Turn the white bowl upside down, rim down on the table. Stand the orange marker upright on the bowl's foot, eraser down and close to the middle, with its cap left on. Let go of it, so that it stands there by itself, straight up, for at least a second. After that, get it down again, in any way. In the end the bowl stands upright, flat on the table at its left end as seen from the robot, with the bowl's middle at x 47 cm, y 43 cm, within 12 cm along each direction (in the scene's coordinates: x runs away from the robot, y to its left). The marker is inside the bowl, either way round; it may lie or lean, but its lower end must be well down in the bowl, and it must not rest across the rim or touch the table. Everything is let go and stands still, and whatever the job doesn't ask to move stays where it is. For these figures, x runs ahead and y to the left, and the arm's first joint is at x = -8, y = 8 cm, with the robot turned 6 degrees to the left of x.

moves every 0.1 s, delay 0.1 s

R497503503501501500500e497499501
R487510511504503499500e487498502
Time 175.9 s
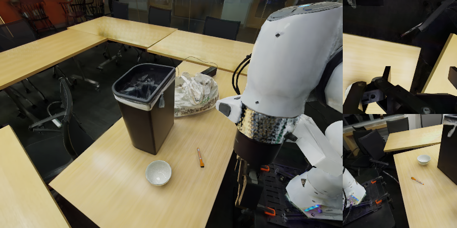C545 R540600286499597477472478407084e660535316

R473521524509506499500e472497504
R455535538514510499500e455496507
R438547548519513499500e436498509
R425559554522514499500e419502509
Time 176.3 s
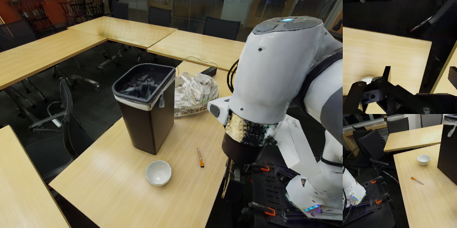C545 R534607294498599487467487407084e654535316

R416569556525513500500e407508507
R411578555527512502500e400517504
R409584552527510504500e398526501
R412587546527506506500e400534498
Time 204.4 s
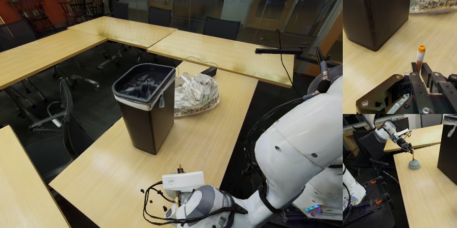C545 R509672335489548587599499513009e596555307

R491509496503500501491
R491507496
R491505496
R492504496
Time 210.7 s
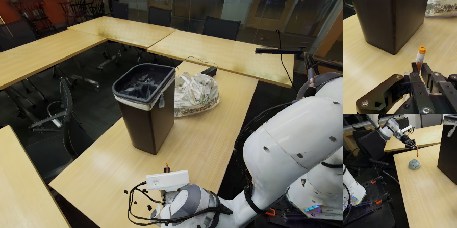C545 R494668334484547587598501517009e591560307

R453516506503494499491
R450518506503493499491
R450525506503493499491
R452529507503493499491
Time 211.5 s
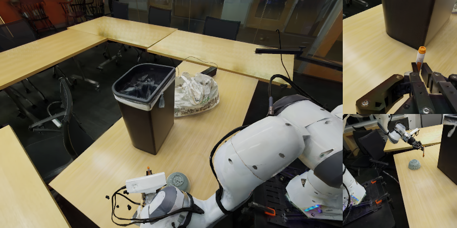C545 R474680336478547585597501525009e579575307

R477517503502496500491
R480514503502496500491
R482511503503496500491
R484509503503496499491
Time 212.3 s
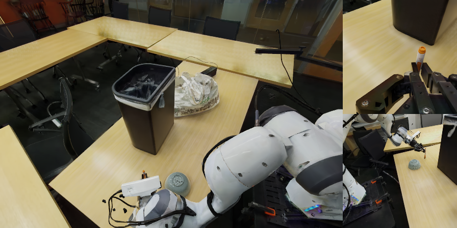C545 R468688336476547585596501527009e575583306

R491506503503497500491
R491503503503497500491
R492501502503497500491
R492500502502497500491
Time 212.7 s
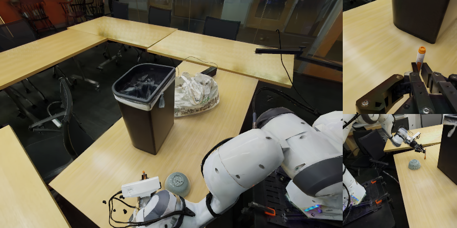C545 R468690336476547585596500527009e575585306

R492500502502497500491
R494501502
R496501501
R498501500
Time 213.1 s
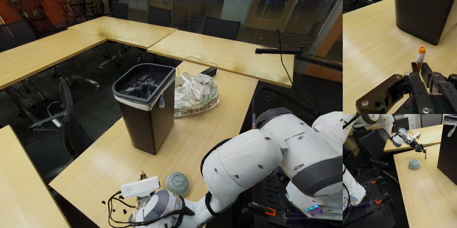C545 R466690337474546585596500529009e575585306

hold
hold
hold
hold
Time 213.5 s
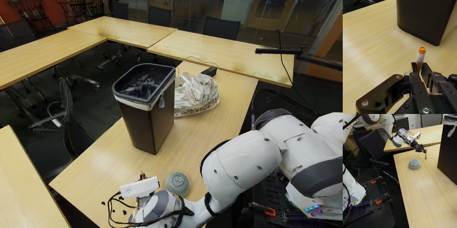C545 R466690336473546585595500530009e574586306

hold
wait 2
R501500500500501500540
R501500500500501500540
R501500500500501500539
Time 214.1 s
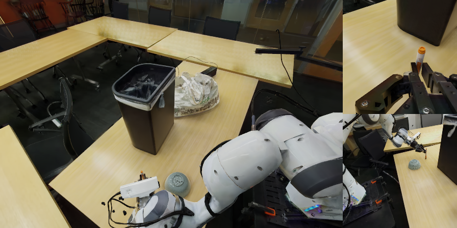C545 R466690336473546585595500530015e574586306

R501500500500501500530
R501500500500501500522
R501500500500501500513
R501500500500501500505
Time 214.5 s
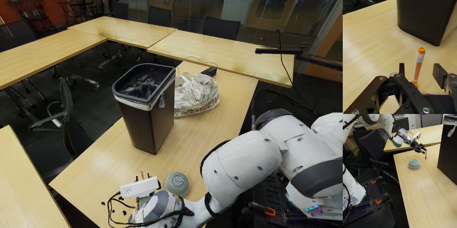C545 R466690336473546585595500530048e574586306

hold
hold
hold
hold
hold
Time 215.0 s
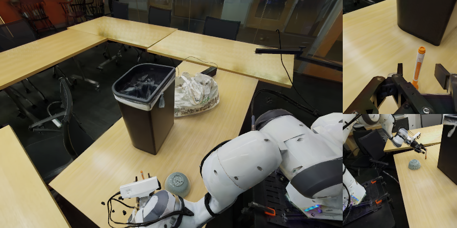C545 R466690336473546585595500530050e574586306

hold
hold
R505495486501500500515
R509491472501500500515
R512489465500500500511
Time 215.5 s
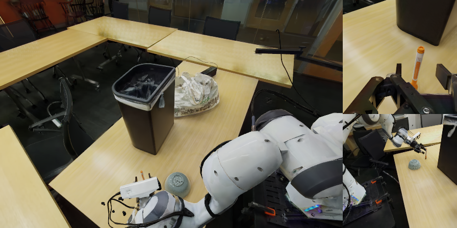C545 R466690335474545585596500529058e574586305

R524487466500502500508
R535486472500504501500
R535487483500505501500
R543489491500506501500
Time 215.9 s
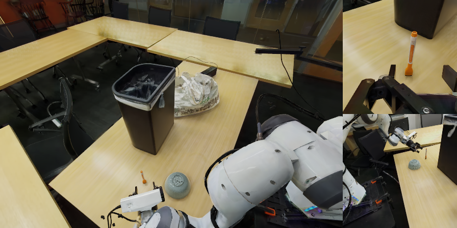C545 R471688325476544586596499527070e576585300

R549491497500507502500
R551492499500507502500
R555492499501507502506
R556492498501507502506
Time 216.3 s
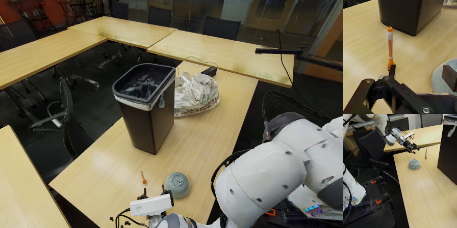C545 R482687323482543588598498520071e579581298

R554492498501507502505
R542492499500505502500
R536492500500504502508
R532493500500504502508
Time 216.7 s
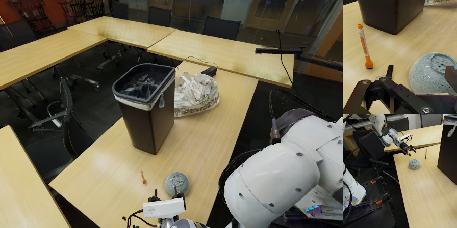C545 R494688322488542590599498514076e581577297

R530493500500503503508
R527494500500503503500
R524493500500502503500
R522493500500502502500
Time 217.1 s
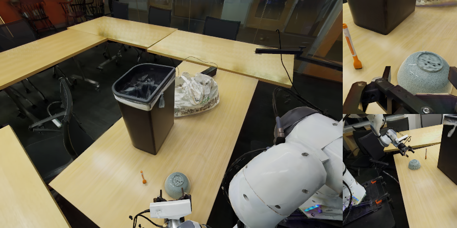C545 R501688322491541591599498510084e582575297

R520493500
R519493500499502502500
R519493500499502502500
R517492500500502503500
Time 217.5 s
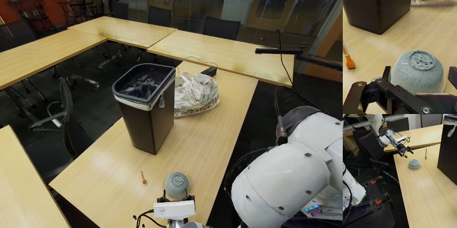C545 R504688322493541591600498508084e583574297

R514492500
R511492500
R509493500
R509493501
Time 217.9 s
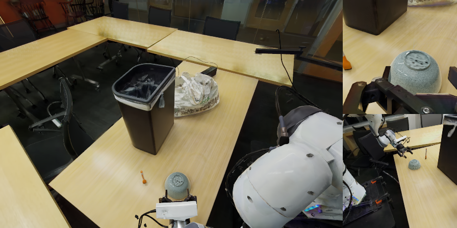C545 R506688322494540591600498507084e584573296

R507493501
R505495501
R502497501
hold
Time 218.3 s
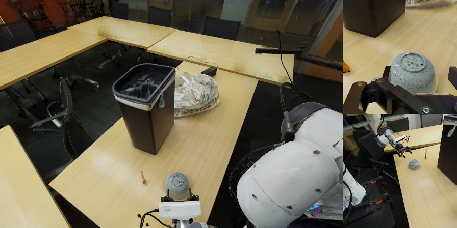C545 R508686322494540591600500507084e585571297

R498502501
R497504501
R497503501
R497503500
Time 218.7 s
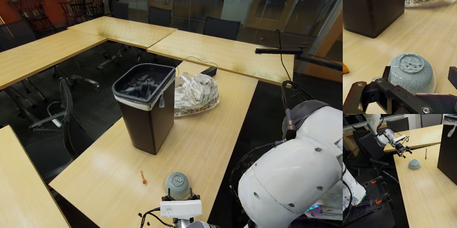C545 R509685322494540591600500506084e585570297

R497503499
R496503499
R497503499
R497503500
R498503500
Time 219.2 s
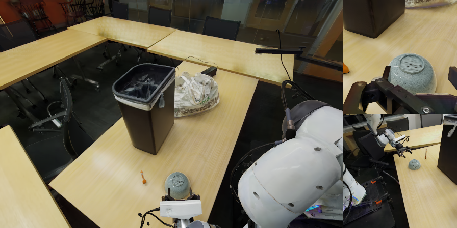C545 R509685322494540591600500507084e585570297

R498503500
R498502500
R498502500
hold
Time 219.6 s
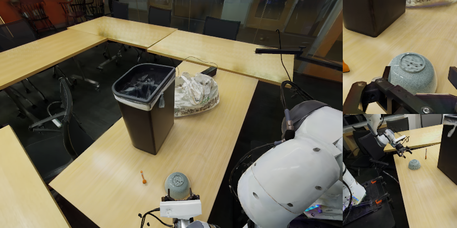C545 R508686322493540591600500507084e585570297

R497504513506500500500
R497508523511500500500
R497510530514500500500
R499507524513501500500
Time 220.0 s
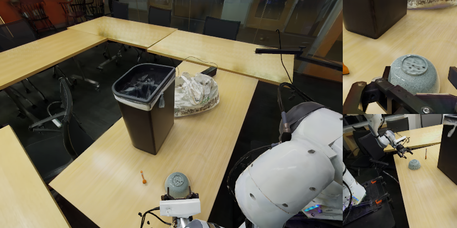C545 R508688326492537593600500508084e584572297

R499505519512501501500
R498501514511501501500
R498499512510501501500
R498498511510501501500
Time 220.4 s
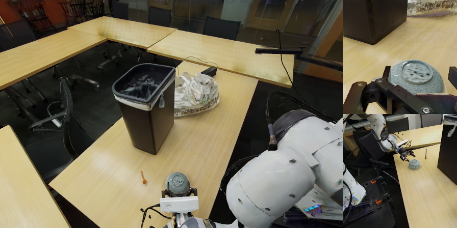C545 R507692333493529595600499508084e581578297

R499497509509501501500
R499497507507501501500
R499498505506500501500
R499498504505500501500
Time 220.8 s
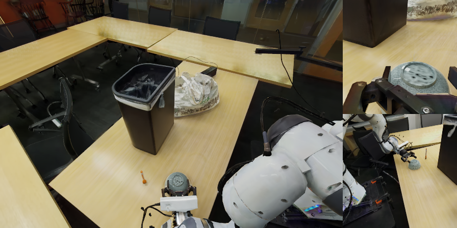C545 R507694336493525597600500508084e579581296

R500498504505500501500
R500497502504501500500
R500495501504501500500
R499494500503501500500
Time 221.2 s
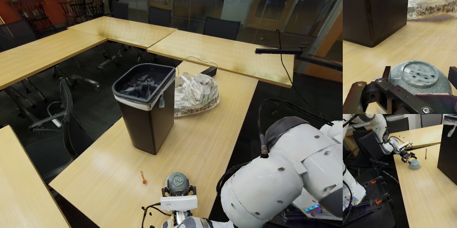C545 R507696337492524597600500508084e578582296

R500493500503501500500
R500492500503501500500
R501493500503501500500
R501493499503501500500
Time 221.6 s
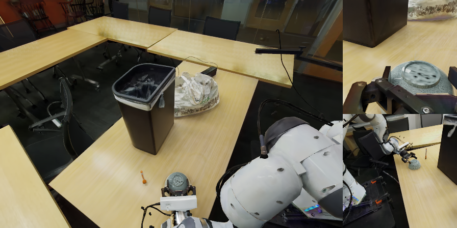C545 R506695337493523597600500508084e578583296

R501495499
R502498499
R502500499
R502501500
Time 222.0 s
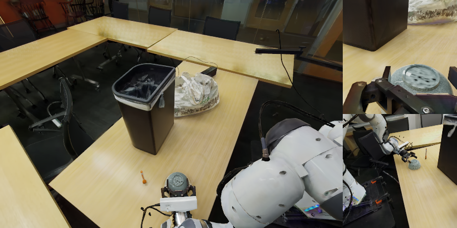C545 R506694337492521598600500508084e579583295

hold
hold
hold
hold
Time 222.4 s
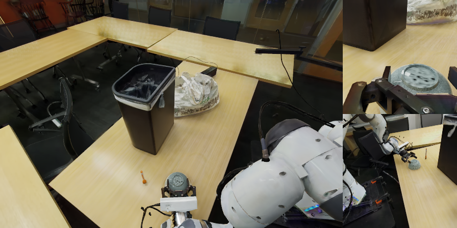C545 R507694337493521598600500507084e578583295

hold
R500500500500499500460
R500500500500499500460
R500500500500499500460
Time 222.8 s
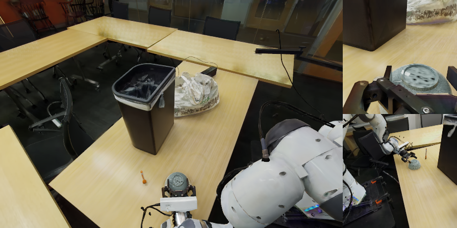C545 R507694337493521598600500507076e578583295

R500500500500499500460
R500500500500499500460
R500501500500499500460
R500501500500499500460
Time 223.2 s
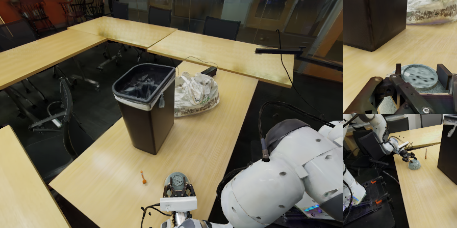C545 R507694337493521598600500507055e579583295

R500501500500499500460
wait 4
R498481494499501505490
R496462487499502509490
R492456476497502516490
R490453468495503520490
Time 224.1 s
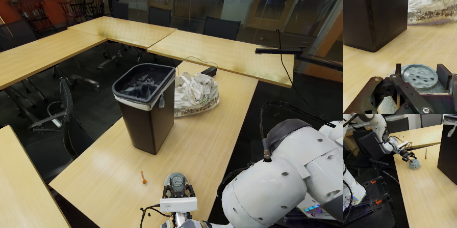C545 R505692335492521597600504508055e579582294

R492461463493504523490
R493471460492505524490
R492480460492505525490
R490485460491505526490
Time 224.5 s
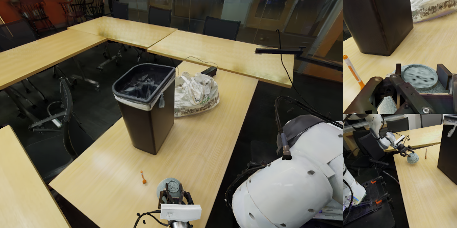C545 R502683324487525596597524506055e583577292

R487488459490504526490
R486488459490504526490
R485487458489504526490
R484487458489505526490
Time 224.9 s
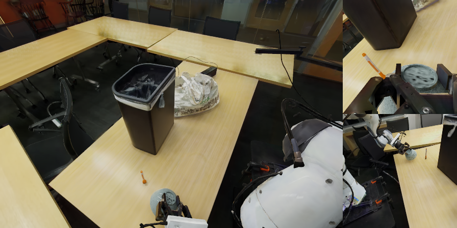C545 R498682311481530594588547503055e585576288

R488488471487512541490
R493490484485520556490
R496492495484524564490
R497493501487520551490
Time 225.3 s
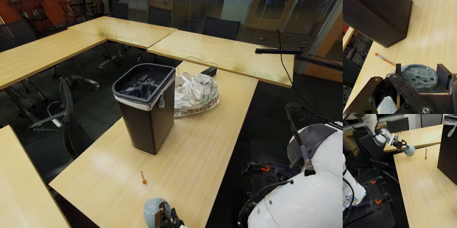C545 R496681302477533592562577488055e587576286

R497492501487522554490
R499492501486524560490
R499492500485526566490
R499492499488520552490
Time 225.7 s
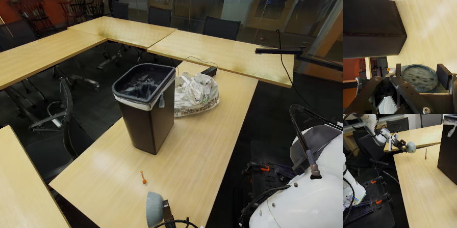C545 R496681303477533592507594467055e587576284

R499493499487521554490
R499494500486524560490
R500494501485526566490
R500494500488520551490
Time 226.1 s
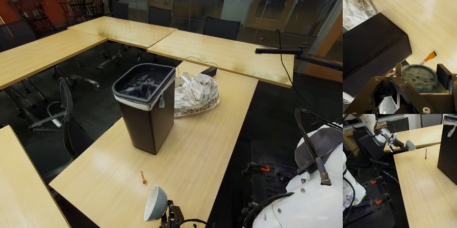C545 R495680302477534591448575459055e589576282

R500495500488521553490
R499511497487518541490
R498526496485516532490
R497529496487512521490
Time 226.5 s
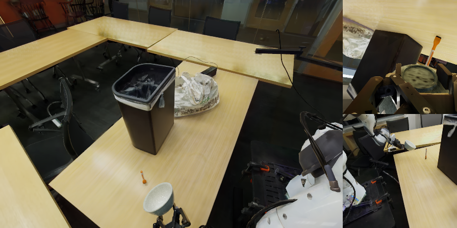C545 R496682302477535591413535465055e589577280

R496535495487511517490
R494536494486511515490
R492534494487510513490
R492529495488509511490
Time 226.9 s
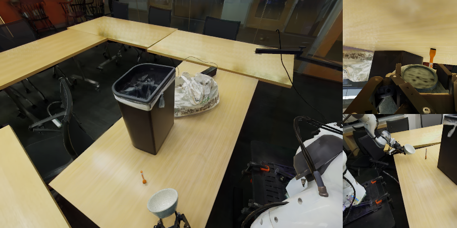C545 R496693300479544587406516469055e588580280

R492524496490508509490
R492520497492507507490
R493516497493506506490
R493512497494505505490
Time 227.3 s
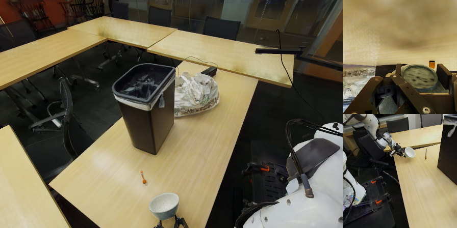C545 R496701299479550584404506473055e586583280

R494508497495504504490
R494506498496504503490
R495506498497504502490
R495507499498503502490
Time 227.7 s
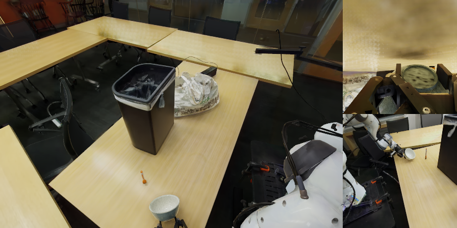C545 R496705299479552583403502474055e585585280

R494508499498503501490
R494506499498503501490
R494503499498503501490
R494500499498503501490
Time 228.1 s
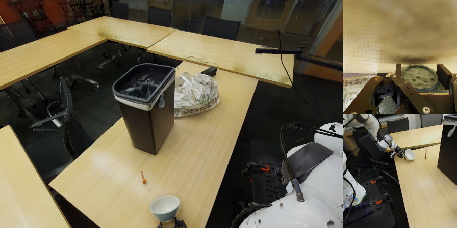C545 R496707298479552583403502475055e584587280

R494498499498503501490
R495498500498503501490
R495498500498503501490
R496498500498503501490
